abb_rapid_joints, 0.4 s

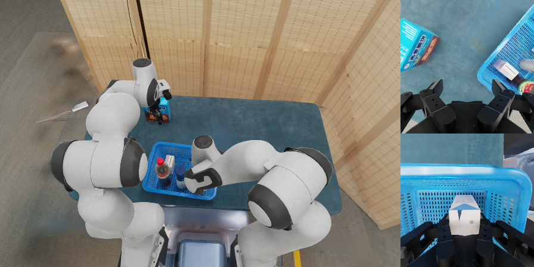R joints 19 -3 25 -158 5 155 87, 283 19 97, -1 1 -100, -100 5 1, 37. L joints 9 -6 -8 -131 -2 125 12, 501 258 260, 0 -2 -100, -82 -58 1, 85. Camera -191 -4 1203, 55 4 -84, 9 -100 2
T_ROB_R: MoveAbsJ [19.0,-3.4,25.3,-157.8,4.8,154.6,87.5], vmax, fine, tool0;
T_ROB_R: g_MoveTo 37.3;
T_ROB_L: MoveAbsJ [9.1,-5.8,-7.8,-130.5,-2.2,124.7,12.3], vmax, fine, tool0;
T_ROB_L: g_MoveTo 84.9;

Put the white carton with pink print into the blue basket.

T_ROB_R: MoveAbsJ [18.4,0.0,25.3,-156.9,0.5,156.6,91.0], vmax, fine, tool0;
T_ROB_R: g_MoveTo 0.0;
T_ROB_L: MoveAbsJ [10.1,10.6,-7.1,-114.4,1.5,124.9,27.0], vmax, fine, tool0;
T_ROB_L: g_MoveTo 84.8;
